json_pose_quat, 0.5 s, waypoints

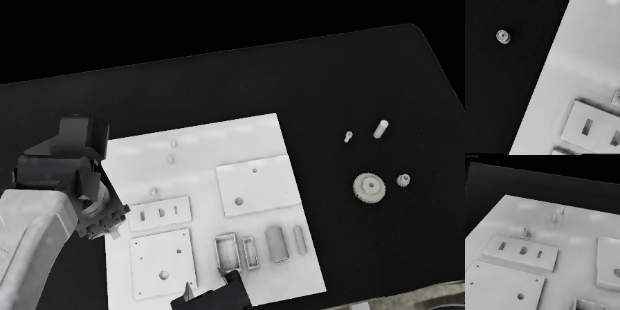R 271 17 71, 93 19 -33, 22 -97 5, 52. L 386 154 101, 27 11 -96, 33 -94 -2, 10. Camera 145 -1 763, 44 -10 -89, -22 -98 0
{"right": {"position": [0.271, 0.017, 0.071], "rotation": [0.042, -0.808, -0.105, -0.579], "gripper": 0.052}, "left": {"position": [0.386, 0.154, 0.101], "rotation": [0.033, -0.975, -0.166, -0.143], "gripper": 0.010}}

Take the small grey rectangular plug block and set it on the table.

{"right": {"position": [0.241, -0.069, 0.081], "rotation": [0.025, -0.870, -0.031, -0.492]}, "left": {"position": [0.378, 0.300, 0.091], "rotation": [0.018, -0.990, -0.132, -0.044], "gripper": 0.000}}
